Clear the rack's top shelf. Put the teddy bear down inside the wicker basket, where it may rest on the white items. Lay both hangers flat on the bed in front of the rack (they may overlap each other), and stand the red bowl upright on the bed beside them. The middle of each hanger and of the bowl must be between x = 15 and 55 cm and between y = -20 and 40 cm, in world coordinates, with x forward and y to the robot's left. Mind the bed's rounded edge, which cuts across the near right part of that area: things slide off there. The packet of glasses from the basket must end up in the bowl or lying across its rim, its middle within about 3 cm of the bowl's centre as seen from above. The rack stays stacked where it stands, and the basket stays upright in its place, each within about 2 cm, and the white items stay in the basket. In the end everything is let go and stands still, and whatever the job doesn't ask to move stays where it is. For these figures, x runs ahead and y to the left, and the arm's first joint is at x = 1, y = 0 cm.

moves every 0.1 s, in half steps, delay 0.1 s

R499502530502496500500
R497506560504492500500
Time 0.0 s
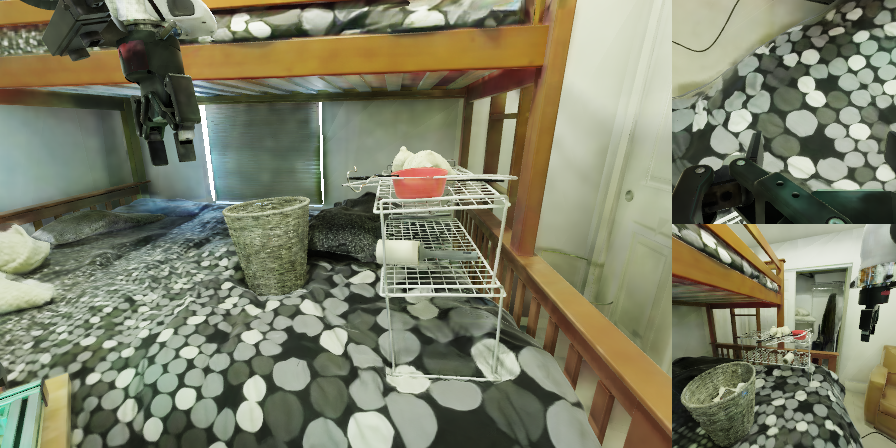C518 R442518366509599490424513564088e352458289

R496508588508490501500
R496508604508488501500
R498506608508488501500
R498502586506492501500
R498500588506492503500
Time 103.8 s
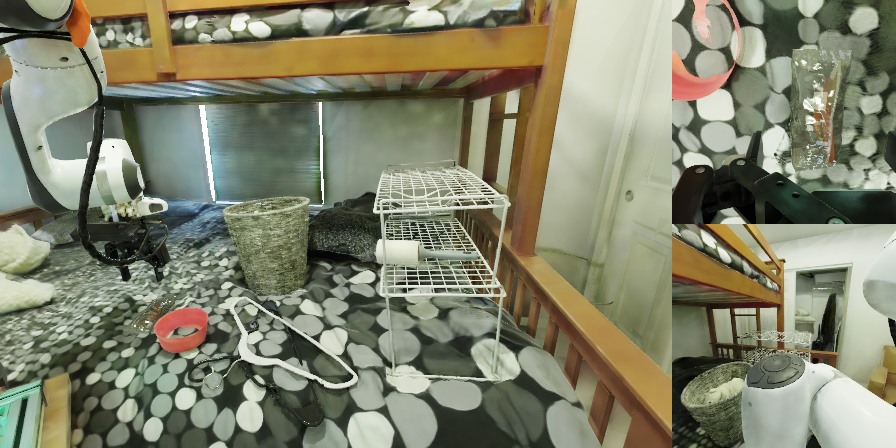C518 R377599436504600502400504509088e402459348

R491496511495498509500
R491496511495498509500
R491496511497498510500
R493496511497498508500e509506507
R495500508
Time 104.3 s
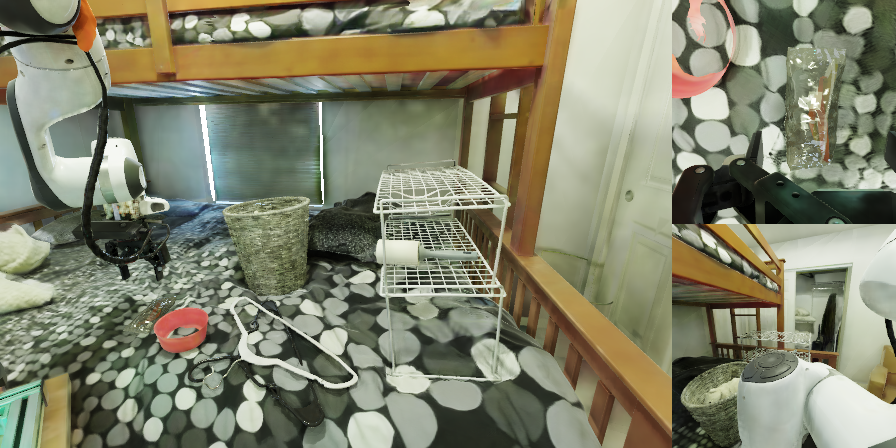C518 R376598437501600500400501508088e403460349

hold
hold
hold
hold
hold
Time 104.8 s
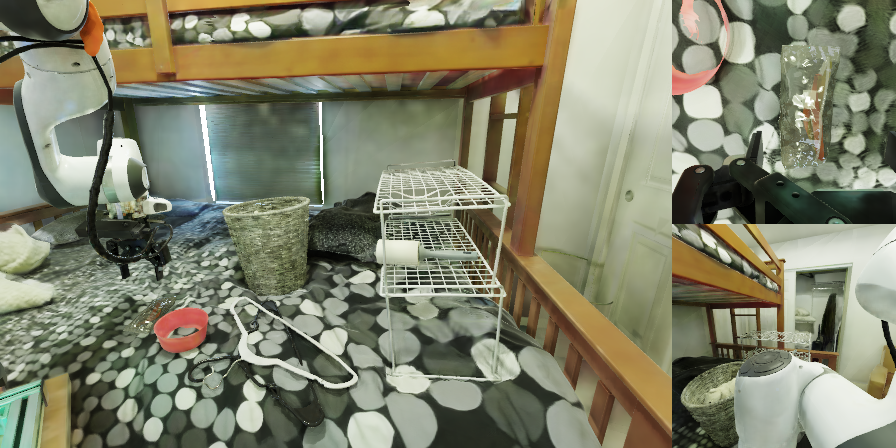C518 R375598437499600499400499508088e405461349

hold
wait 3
R502498500
R504496500
R504496500
R504496500
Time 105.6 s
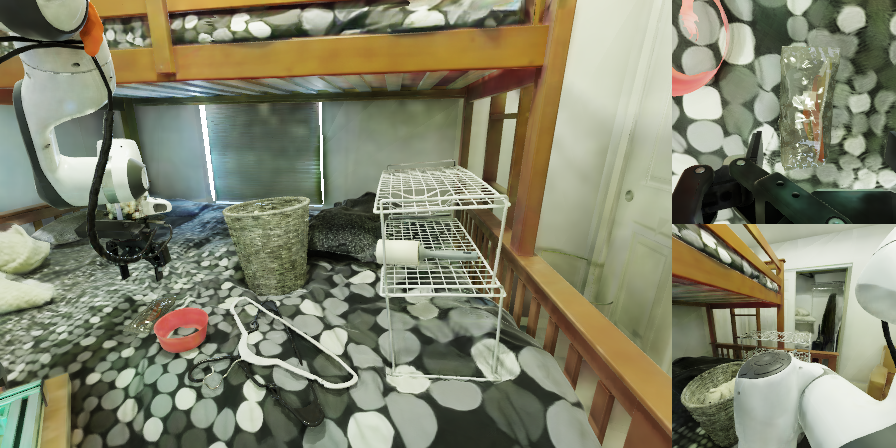C518 R375598437499600499400499508088e404461349

hold
hold
hold
hold
hold
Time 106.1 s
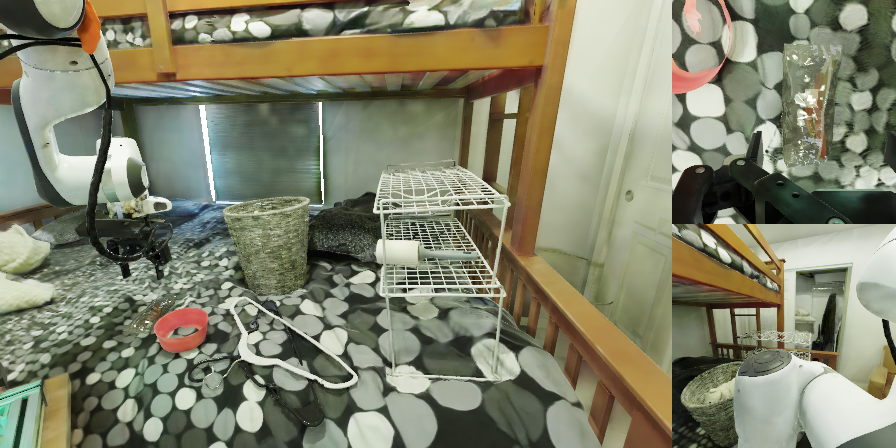C518 R376598438500600500400500508088e405461350

hold
R498524502501502506500
R497546506500502514500
R495574511502504522500
R490594517503504528500
R488588519503504528500
R484584518504502523500
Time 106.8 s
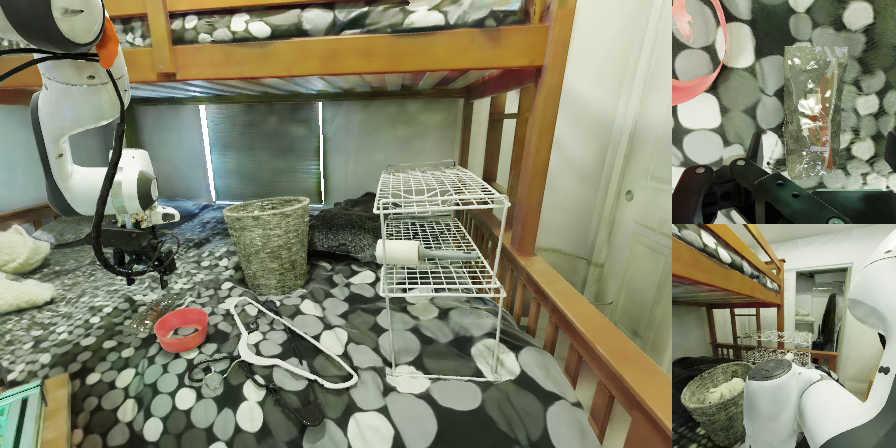C518 R377607437491600499401491511088e409465353

R483574522504500519500
R483554522505500513500
R483548522503500508500
R486544521503498506500
R488542519504498504500
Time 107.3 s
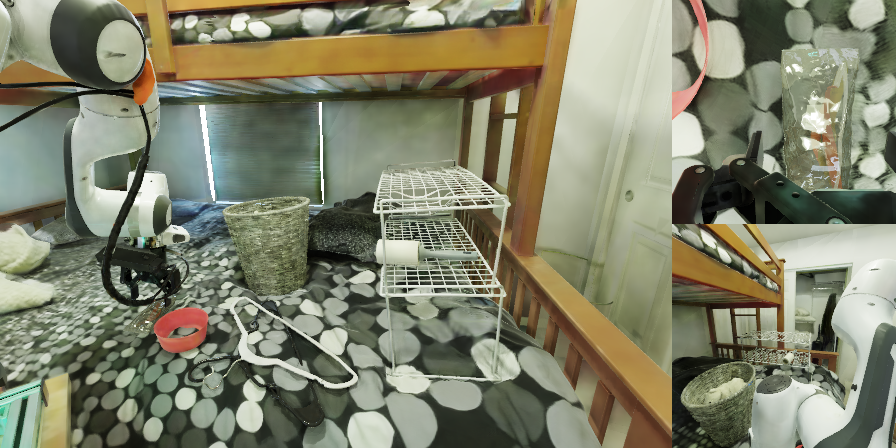C518 R377616438485599499402485511088e416472359

R488534519504500504500
R488532517504500504500
R488530515506502505500
R488532515506502503500
R489534513
